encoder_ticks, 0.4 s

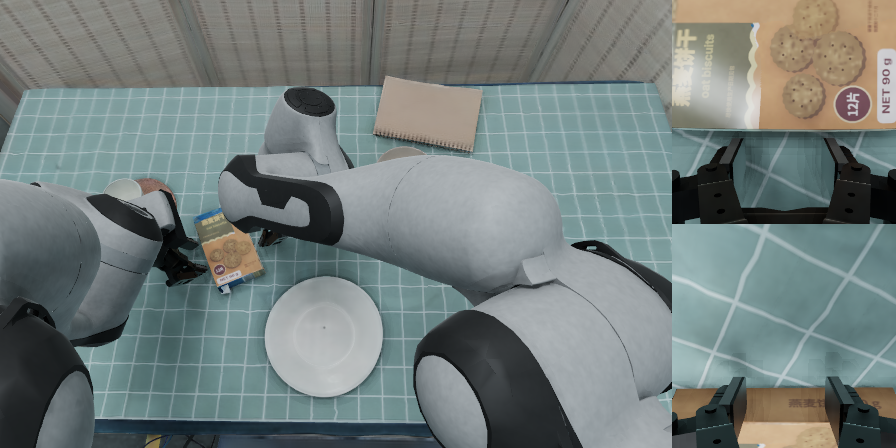R joints 10 50 26 -93 4 138 40, 548 175 35, -19 33 -92, -87 -50 0, 45. L joints -19 22 26 -138 -69 149 82, 482 288 33, 17 -32 -93, -87 -50 1, 45. Camera 213 -20 855, 40 6 -92, 9 -100 -3
2160,2613,2347,993,2097,3620,2500,45,1829,2297,2340,476,1266,3742,2984,45

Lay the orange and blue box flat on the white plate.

2171,2624,2341,1000,2092,3627,2504,45,1833,2311,2326,486,1242,3749,2998,45
